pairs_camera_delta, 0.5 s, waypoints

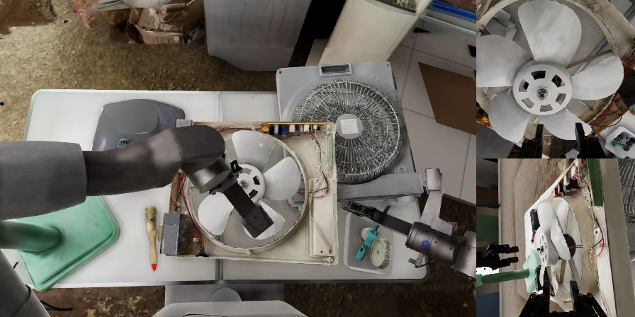R 248 108 757, -78 -31 54, 44 34 83, 26. L -27 53 768, 10 22 97, -78 63 -6, 42. Camera 979, 4 -30 -95

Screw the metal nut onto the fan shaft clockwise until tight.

R: position x=+0 y=+0 z=+0 grip=-1 | L: position x=-8 y=-1 z=-10 rotation rx=+0.0 ry=+0.0 rz=+0.1 grip=+1
